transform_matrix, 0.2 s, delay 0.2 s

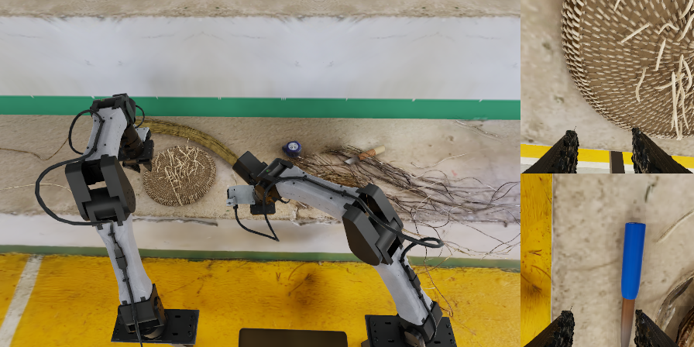R 337 69 51, 25 16 -95, 96 9 27, 38. L 424 421 102, -1 0 -100, 14 -99 0, 34. Camera -125 35 901, 56 3 -83, 3 -100 -2
right matrix: -0.133 0.959 0.252 0.337 0.982 0.093 0.164 0.069 0.134 0.269 -0.954 0.051; gripper: 0.038
left matrix: 0.990 0.140 -0.012 0.424 0.140 -0.990 -0.003 0.421 -0.012 0.001 -1.000 0.102; gripper: 0.034

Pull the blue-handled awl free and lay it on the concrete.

right matrix: -0.139 0.947 0.290 0.339 0.972 0.075 0.223 0.077 0.189 0.313 -0.931 0.088
left matrix: 0.990 0.140 -0.013 0.423 0.140 -0.990 -0.003 0.421 -0.013 0.001 -1.000 0.102; gripper: 0.035
